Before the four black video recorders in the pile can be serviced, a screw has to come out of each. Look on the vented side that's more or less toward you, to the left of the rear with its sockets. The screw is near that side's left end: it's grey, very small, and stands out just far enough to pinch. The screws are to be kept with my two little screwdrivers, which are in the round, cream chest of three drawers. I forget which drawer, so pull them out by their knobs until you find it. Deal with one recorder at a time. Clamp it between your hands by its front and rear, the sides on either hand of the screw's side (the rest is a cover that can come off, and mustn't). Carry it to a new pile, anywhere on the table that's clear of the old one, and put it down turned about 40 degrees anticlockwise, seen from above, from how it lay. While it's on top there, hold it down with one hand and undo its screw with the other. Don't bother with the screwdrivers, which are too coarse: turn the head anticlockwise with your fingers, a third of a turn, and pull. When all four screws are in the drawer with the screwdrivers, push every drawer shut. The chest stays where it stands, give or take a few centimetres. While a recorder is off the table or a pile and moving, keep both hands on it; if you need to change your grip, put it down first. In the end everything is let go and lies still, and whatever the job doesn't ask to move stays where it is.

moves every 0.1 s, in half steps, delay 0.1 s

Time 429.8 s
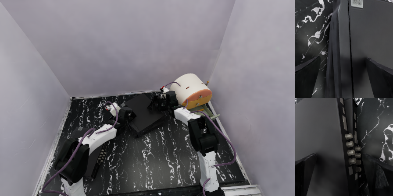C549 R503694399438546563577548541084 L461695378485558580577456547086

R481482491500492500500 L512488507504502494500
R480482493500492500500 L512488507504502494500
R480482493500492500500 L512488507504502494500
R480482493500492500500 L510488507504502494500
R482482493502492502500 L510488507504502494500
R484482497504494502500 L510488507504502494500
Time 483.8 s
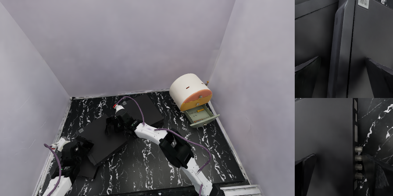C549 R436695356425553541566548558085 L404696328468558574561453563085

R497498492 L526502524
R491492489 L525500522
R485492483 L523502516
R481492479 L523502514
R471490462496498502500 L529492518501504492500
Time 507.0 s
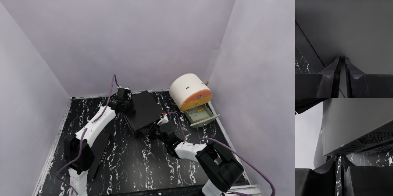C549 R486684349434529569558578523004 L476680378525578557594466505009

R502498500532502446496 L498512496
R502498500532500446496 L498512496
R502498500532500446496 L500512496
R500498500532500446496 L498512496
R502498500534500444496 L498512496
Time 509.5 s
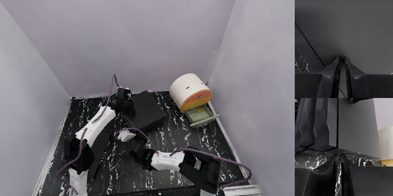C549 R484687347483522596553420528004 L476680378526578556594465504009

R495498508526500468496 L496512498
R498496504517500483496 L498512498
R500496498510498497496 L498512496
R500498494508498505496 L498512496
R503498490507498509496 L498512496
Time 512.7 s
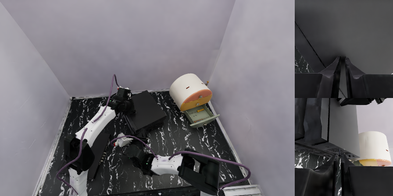C549 R488682344484516597538410521004 L476680378526579556594466505009

R587498542476490500496 L491450487
R581506542474486500496 L489436487
R574518535470482498496 L489422491506500498500
R572526531468480496496 L494422500512498495500
R572528531468480496496 L497422510519498493500
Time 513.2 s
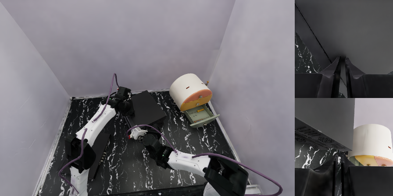C549 R507679351481528594537413533004 L474680373522585548595471507009

R570524529468478496496 L503420520523498490500
R570524529468478496496 L503420520523498490500
R568524527468476494496 L503420520523498490500
R568524527468474492496 L504420522525498490500
R566522527468474492496 L504422524525498490500
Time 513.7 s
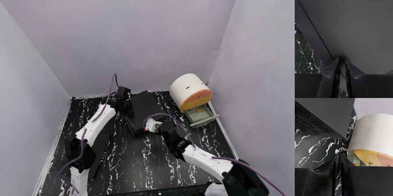C549 R528681358478545586534420550004 L474679373522585548595471507009

R564512528470472494496 L504428522523498490500
R558500532472472498496 L503436518521498489500
R556486536476472500496 L484436499517498491528
R556484538478472501496 L465446480512500495528
R558492536476472500496 L451464461504500498521
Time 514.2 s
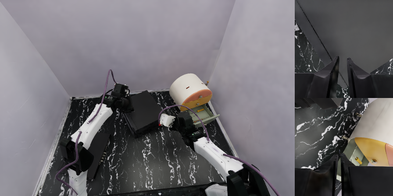C549 R544682362475558577529428563004 L472667374525578557594466505036

R560502534474472498496 L441494450498502502509
R562512534470472498496 L441516450496504504507
R562512532470472500496 L443532452494506504505
R564510532472472500496 L441542454496506504505
R566508531472472502496 L439544458498506502505
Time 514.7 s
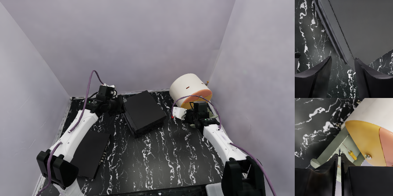C549 R560681369471570566522438575004 L458662365524577560594466506044

R566510527472472502496 L437546458500506502500
R562512526472474502496 L436546462502508502505
R559518522472474504496 L436546464504508502505
R553522520472476504496 L438550464502510502500
R541530517476478506496 L438552462502510502505
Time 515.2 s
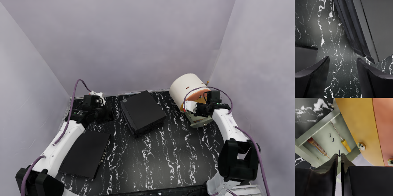C549 R577681376469580551512450586004 L441667355522575563594467506053

R531536514480482507496 L438552462502510502505
R521538511481484509496 L441552460500510502500
R507542513487486509496 L441552460500510500506
R501544518491490511496 L441552460500512500505
R493548516493492512496 L443554460500512500500
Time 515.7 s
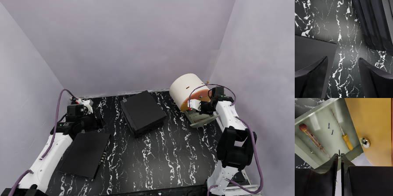C549 R582687378468584543507457590004 L427671348520573566595469506061

R489548517495494512496 L443556458498514500505
R487550521499494510496 L443556456500514500505
R484548523501494510496 L445556456498514500500
R487550519499496510496 L445556454498514498505
R483552517497496510496 L447554456500516498505
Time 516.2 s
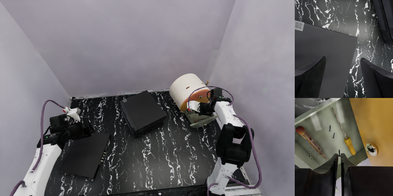C549 R582693380467585542507458590004 L410676339518571569596471505069

R481552515497496510496 L447556456500516496500
R481542513497496510496 L449556454498516496505
R483534509497496510496 L449556454500516496505
R487528507497496510496 L453554455500516496500
R488526505497498512496 L453556453498518494505
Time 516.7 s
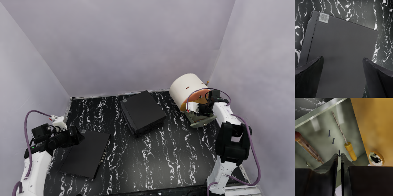C549 R581696381467584542506457590004 L396680332516569571596473505075

R488526503495498512496 L455554453500518494505
R488528503495498512496 L459558453499518492500
R488524501495498510514 L465568452495518488506
R492514501497498508511 L475572452493518483505
R494502502500500506510 L485568457493518481500
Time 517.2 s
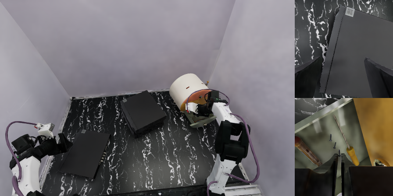C549 R580699381464584540506459591015 L380683324512566574598479503084

R498496502 L494558464495518482500
L508550472495518480500
R504488498 L521542483495516480500
R506482496 L529534492495514480500
R508476495 L530526496497512480500
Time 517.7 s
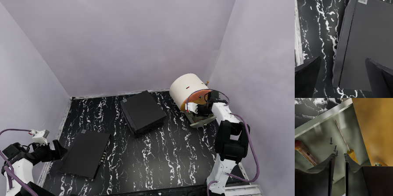C549 R579699381462583540507459591015 L375687320514567573598480499084

R507472492 L530526498495508480500
R509466493 L530526498496508478500
R510460495 L530526496496506478500
R512452495 L526524496495506480500
R512454499506500496500 L520514497497504486500
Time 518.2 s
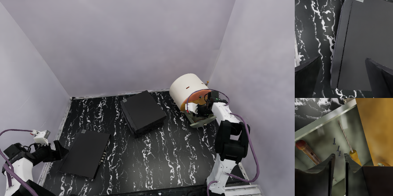C549 R579699380461584538507462592015 L377690320520567572597474497084

R512456499506500496500 L514508497499502492500
R510458501506500496500 L508504499
R510458501506498496500 L504502498
R510458501506498496500
R510458503508498497500 L502504498
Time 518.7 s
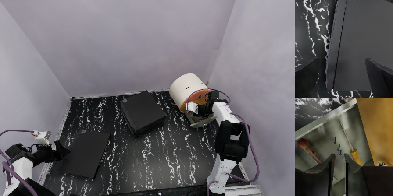C549 R579698379461584537507462592015 L378690319523566571596471496084

R510462503508500497500 L502504498
R506470500506498496500 L502504498
R502480502
R502492502
R500504500
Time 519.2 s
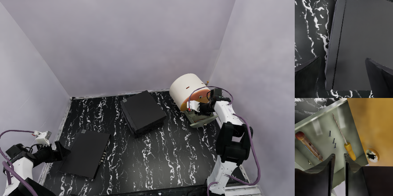C549 R580692380462583540506459591015 L379691319524566571595470496084

R500508498
R500508498
R500508498
R500508498
R500508498
R500508500
R500508500
R500506498
R495476484498504502500 L496498502
R492446469498506506500 L496498502
R467436456497512510505
R448430446497518516505
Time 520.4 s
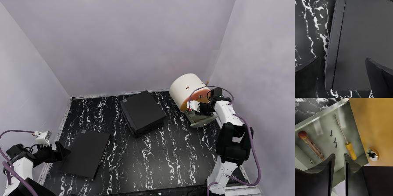C549 R580690378462584540507460591016 L379691319524566571595470496084

R445446454497516516500
R427478453493518520505
R413506454489518521505
R403518451486522525500
R426506471495518520500
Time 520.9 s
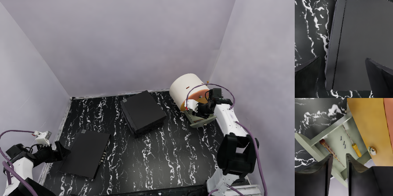C549 R568684368459582541519464591023 L379691319523566571595470496084

R431494479499520518506
R431492481501524518505
R416498472499524520500
R429498479499520516500
R435496482501522516505
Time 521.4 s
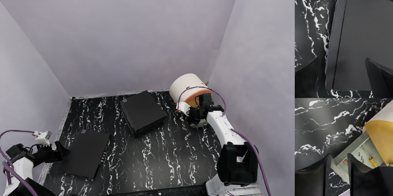C549 R552683361454578542531469590029 L379691319523566571595470497084

R437498484501526516505
R424504475499528518500
R435498484499522514500
R435494486501524516505
R439496488501528516505
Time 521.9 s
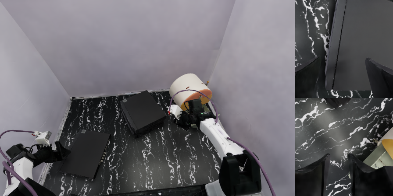C549 R540683356451575544540474588034 L379691319523566571595470497084

R425502477499530518500
R435498482501524516500
R437494486503526516506
R437494488503530518506
R425496481503532520500
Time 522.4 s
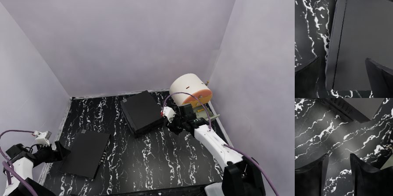C549 R528684349451573547552481583042 L378691319523566571596471497084

R435496488503526516500
R437494490503528518505
R436492492503530518505
R423496483503532520500
R435494486503526518500
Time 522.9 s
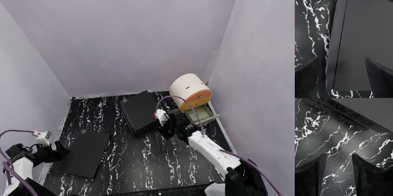C549 R512686342450570550561488578047 L378691319523566571596471497084

R437492490505528520505
R436488492505532520505
R423490485504534522500
R433492487505526520500
R435496490503528520505
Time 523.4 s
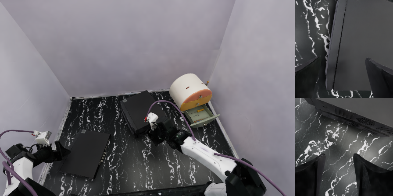C549 R499684336448567553568495573051 L378691319523566571596471497084

R436502494501532520505
R423508485501534522500
R433508487501526518500
R430502491503530520506
R430496497502532522506
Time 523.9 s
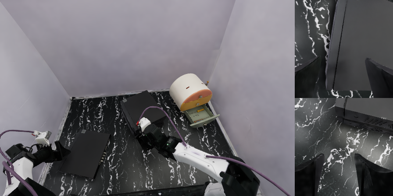C549 R488686330449564557576502565058 L378691319523566571596471497084

R414494492502534524500
R422488495504528522500
R418476498506530526505
R416472500508532529505
R402474493506534530500
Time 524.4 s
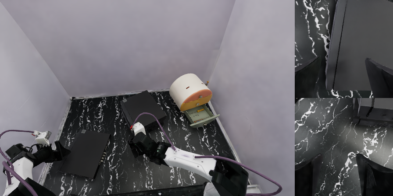C549 R475688324451562561582510556065 L378691319523566571596471497084

R418478494506528526500
R420480493504530526505
R422480495504532526505
R407478488506534528500
R423484489504528524500
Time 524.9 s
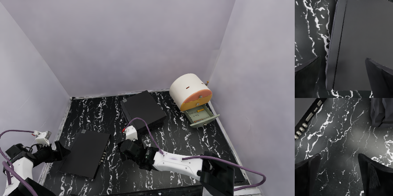C549 R462688320452559565586518548069 L378691319523566571596471497084

R425488487504530524505
R426488491502532524505
R411486484504534526500
R431492483503528520500
R435498480503528518505
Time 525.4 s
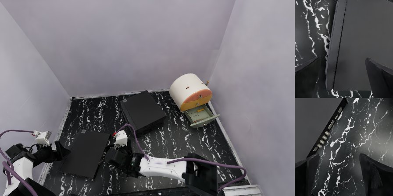C549 R446687313452554569588529538074 L378691319523566571596471497084

R437498484501530518505
R427496483503532520500
R439500482503528516500
R451504483503526514506
R463504489503526512506
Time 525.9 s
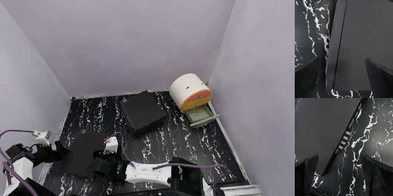C549 R435687309454552572588537529079 L378691319523566571596471497084

R462500495503524512500
R466500494505522510500
R472502494505520508500
R478502495506518506500
R482504497506516504500
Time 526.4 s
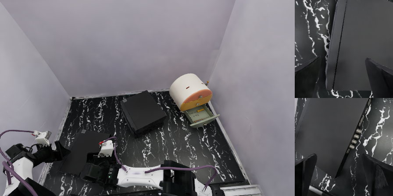C549 R428687307457550575588543522083 L378691319523566571596471497084

R484504499506516504500
R484504499506516504500
R484504497506514504500
R488504497508512503500
R494504500508512503500
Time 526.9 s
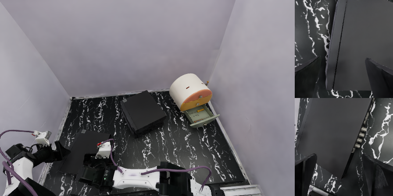C549 R425687306458550575587545519083 L378691319523566571596471497084

R496502502508510503500
R496500504508510503500
R496500504508510501500
R496500504508510501500
R498502504508508501500
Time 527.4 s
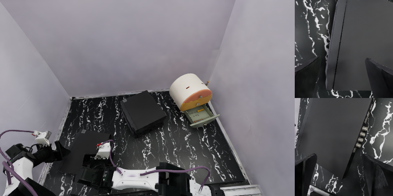C549 R425687306459549577587545518083 L378691319523566571596471497084

R502504502506506500500
R504500504
R504500504
hold
hold
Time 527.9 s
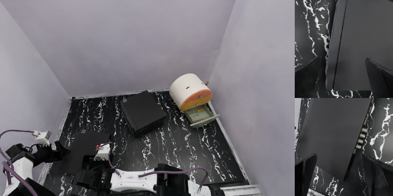C549 R425687306461547579588545516083 L378690319523566571596471497084

hold
hold
hold
hold
R500504500
hold
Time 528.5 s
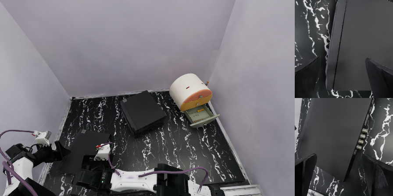C549 R425687306461547579588545516083 L378690319523566571596471497084

hold
hold
R497518520 L503520520496504498500
R493536538498502500500 L505542542492508495500
R490552553 L506560559490510493500
R490562561 L506566561489510491500
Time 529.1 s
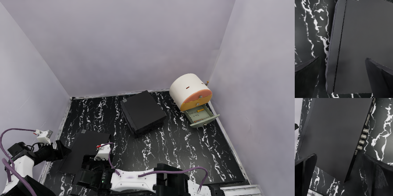C549 R424691309461546580587547515083 L380696325529568568594467493084

R492554554 L499550546492506495500
R489544541 L498534534494504496500
R484532527 L500528524496502494500
R483530521 L507528519495502492500
R487524517500496498500 L509526513495502492500
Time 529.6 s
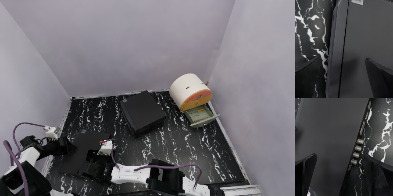C549 R423699316463547580588546514083 L380703330534569564592463492084

R487520517 L514520507495502490500
R485512515 L514514505497502490500
R481508515 L516512503497502490500
R479502515 L518512501497502488500
R475494514 L518510501497504490500
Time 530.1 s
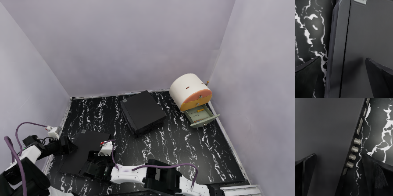C549 R423704317464548580589543514083 L381704330535570563591460493084

R471490516 L518508501499504490500
R473488514 L516506501499504492500
R477488512 L518504499499502492500
R485490513 L518504499499502492500
R487486511 L518504499499502492500
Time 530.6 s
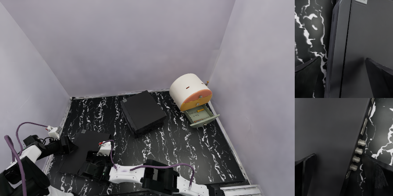C549 R420705317463548580589544514083 L381705330536570562591459493084

R487486511 L516504499501502492500
R487486511 L512504499501502492500
R491488509 L510506497498502494500
R495494508 L506506496
R500502502 L504502496
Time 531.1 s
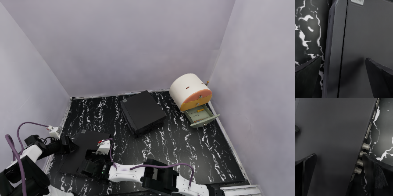C549 R419703319462547580588546515083 L382705331538568562590457492084

L502500496
R500504496
R502502496
R502502498
hold
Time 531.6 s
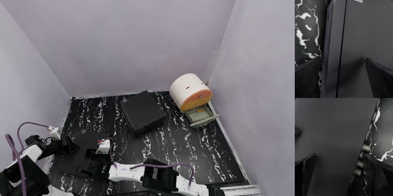C549 R419703319462547579588545515083 L383705330539568561589456493084

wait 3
R490502499 L510500499
R480504503 L520500497500500498500
R466488498499498510500 L537502490497502490500
R461472491499496520500 L547500485493502481500
R451452489498496532500 L555492484494502476500
